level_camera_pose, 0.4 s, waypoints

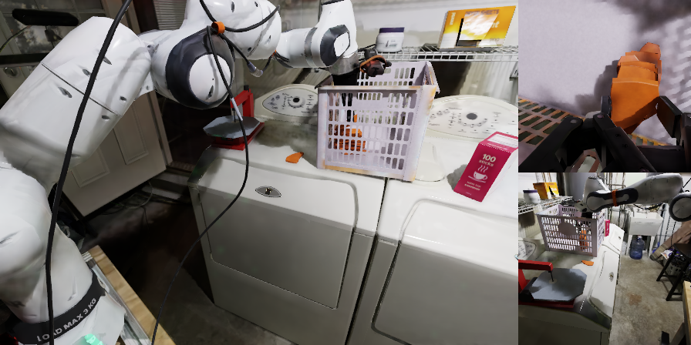R 295 294 822, 30 94 16, -20 23 -95, 49. Camera 449, -2 52 85, 100 4 0
R574574455530594516480523405049

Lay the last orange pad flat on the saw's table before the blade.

R574574456530594516480523405059
